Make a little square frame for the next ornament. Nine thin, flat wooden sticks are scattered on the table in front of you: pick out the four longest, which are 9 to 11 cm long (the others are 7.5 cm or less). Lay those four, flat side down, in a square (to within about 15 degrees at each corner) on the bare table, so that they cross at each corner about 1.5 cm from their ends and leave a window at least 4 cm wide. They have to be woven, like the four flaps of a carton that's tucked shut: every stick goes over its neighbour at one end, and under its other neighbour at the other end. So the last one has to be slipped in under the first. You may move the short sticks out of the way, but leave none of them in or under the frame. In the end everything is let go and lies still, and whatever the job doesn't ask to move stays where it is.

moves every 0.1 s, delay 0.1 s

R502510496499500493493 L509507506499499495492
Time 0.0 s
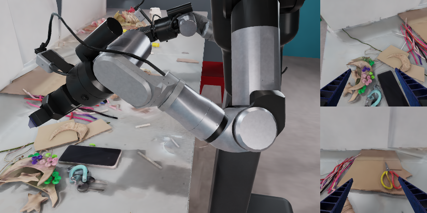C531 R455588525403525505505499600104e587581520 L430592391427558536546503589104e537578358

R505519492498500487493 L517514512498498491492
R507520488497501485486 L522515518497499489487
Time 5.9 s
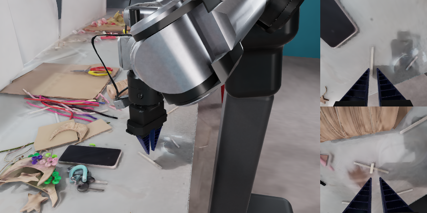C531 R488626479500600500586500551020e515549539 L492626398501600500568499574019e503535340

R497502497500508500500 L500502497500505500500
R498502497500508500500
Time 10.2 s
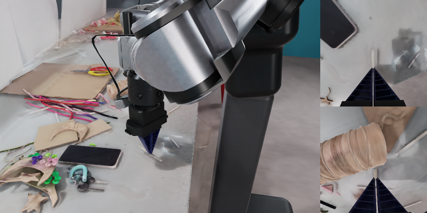C531 R482631490500600500594500535005e520550544 L491626397500600500571499571004e504534340

R501505499
R501504499500499499515
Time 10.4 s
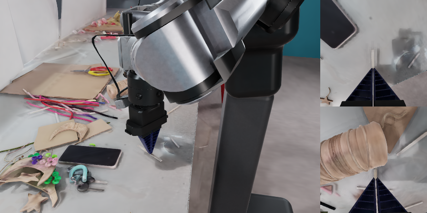C531 R482631490500600500594500534005e520550543 L491626397500600500571499571004e504534340

R501502499500499499515
R501501499500500500510
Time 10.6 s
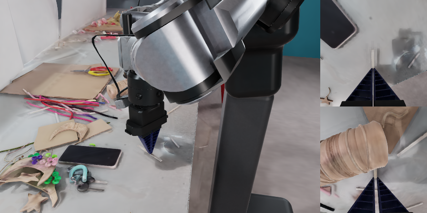C531 R482632490500600500594500535013e520550543 L491626397500600500571499571004e504534340

hold
hold
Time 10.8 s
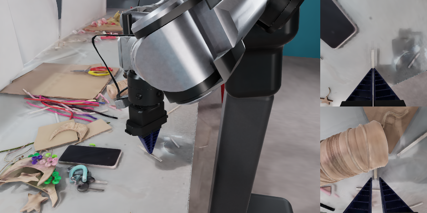C531 R482632489500600500594500535018e520550543 L491626397500600500571499571004e504534340

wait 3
R500494500
R500487500
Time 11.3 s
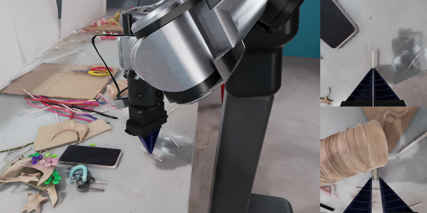C531 R482632489501600500594500535018e520550543 L491626397500600500571499571004e504534340

R510484493500504500500
R522486485500509500500
